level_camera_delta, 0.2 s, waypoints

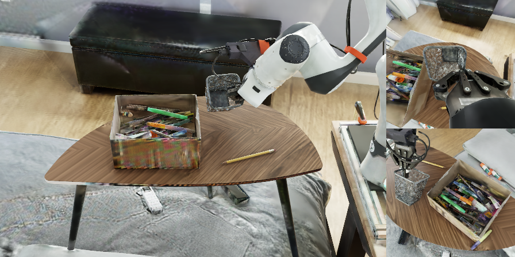R 140 861 1182, -28 80 53, 94 13 30, 5. Camera 960, 1 63 77, 100 -1 0

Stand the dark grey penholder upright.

R501501495485501496495
